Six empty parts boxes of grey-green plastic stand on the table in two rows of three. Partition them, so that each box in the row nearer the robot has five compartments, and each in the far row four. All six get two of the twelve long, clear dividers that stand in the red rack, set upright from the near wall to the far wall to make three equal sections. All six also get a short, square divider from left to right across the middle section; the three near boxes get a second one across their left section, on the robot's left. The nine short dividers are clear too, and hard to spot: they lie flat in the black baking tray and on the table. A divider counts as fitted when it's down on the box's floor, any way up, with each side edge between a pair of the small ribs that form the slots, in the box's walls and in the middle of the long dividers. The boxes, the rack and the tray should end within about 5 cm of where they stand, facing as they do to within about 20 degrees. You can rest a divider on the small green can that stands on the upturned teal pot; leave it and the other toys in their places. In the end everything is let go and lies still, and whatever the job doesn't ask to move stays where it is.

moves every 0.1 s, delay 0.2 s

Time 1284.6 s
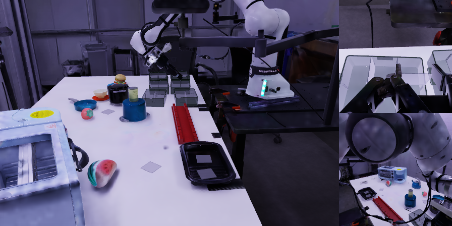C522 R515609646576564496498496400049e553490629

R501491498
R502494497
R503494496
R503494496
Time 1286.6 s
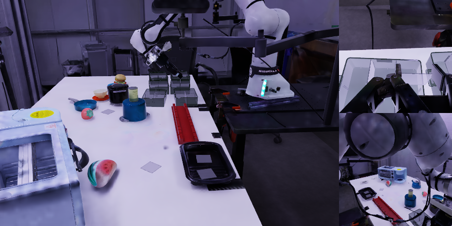C522 R515607646576564496498496400049e553489629

R499501502
R498501502
R498501502
R498501502
R498501502
R498501502
R498501502
R497501502
R497501502
R498502501
R499502500
R499503500
R499503500
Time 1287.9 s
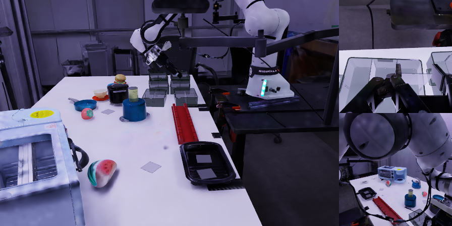C522 R515607646576565496498496400049e553489629

R499503500
R499502500
hold
hold
hold
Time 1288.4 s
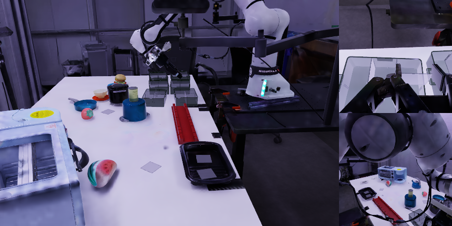C522 R515607646576564495497496400049e553489629

R500501500
R499504500
R500504500
R500504500
R500504501
R500503503
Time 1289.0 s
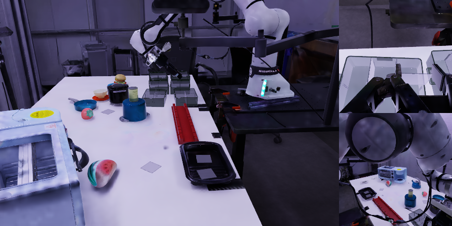C522 R515608646576564495497495400049e553490629

R500503504
R500502504
R500502503
R500502503
R501502503
R500502503
R500501503
R500501503
R500501503
R500501502
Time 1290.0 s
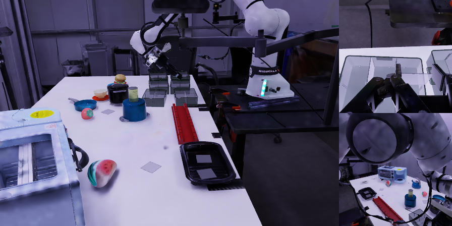C522 R515609646577564495497495400049e553490630

hold
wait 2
R499502500500501501490
R498504499
R499504499
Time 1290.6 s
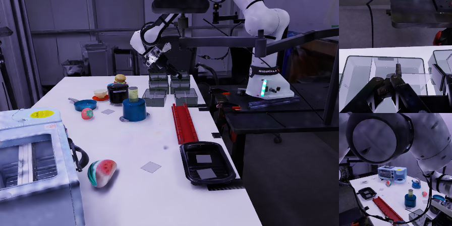C522 R515609647576564495497496400049e553491630

R499505499
R499505499
R499505499
R499505499
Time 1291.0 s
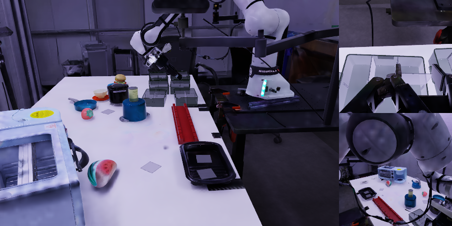C522 R515610647576565495497496400049e553491630

R499505499
R499505499
R499505499
R498507499
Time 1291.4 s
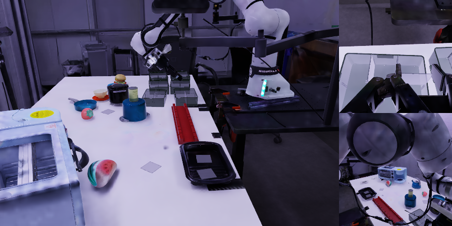C522 R515611647576565495497495400049e553492630

R498508499501500501490
R497508499
R499508499
R500508498
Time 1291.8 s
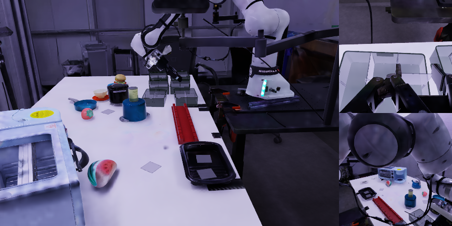C522 R515613647576565495497495400049e552492630

R501509498502501499490
R501510498
R500508498
R499505498
